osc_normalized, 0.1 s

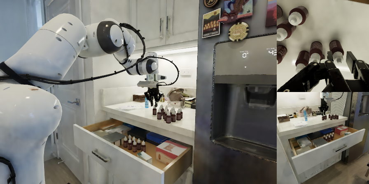R 769 -117 73, 15 -3 -99, 24 97 0, 29. Camera -183 -369 278, 93 36 -12, 36 -93 0

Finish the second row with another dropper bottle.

[0.000, 0.000, -0.003, 0.000, 0.000, 0.000, 0.34]
